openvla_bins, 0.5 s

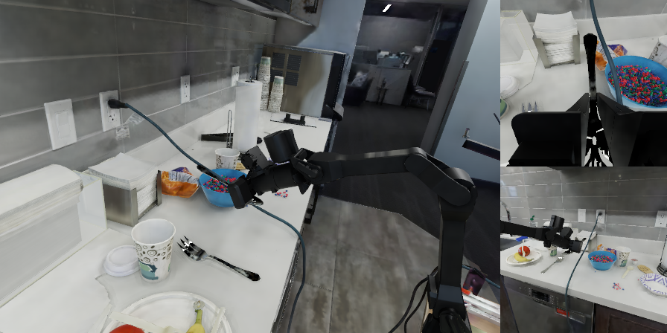R -44 56 783, -79 21 58, 51 -31 80, 7. Camera 511, 11 -91 -41

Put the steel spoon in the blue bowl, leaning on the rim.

134 108 132 132 121 137 0
